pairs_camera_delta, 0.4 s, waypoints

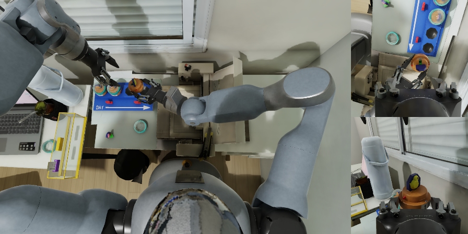R -170 -133 856, -81 -38 45, 52 -81 26, 64. L -203 -144 704, 35 22 91, -14 -95 29, 73. Camera 1002, -5 -22 -97

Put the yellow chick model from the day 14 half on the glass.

R: position x=+0 y=+0 z=+0 grip=-41 | L: position x=+5 y=-20 z=+37 rotation rx=-1.5 ry=-0.6 rz=-4.2 grip=+1
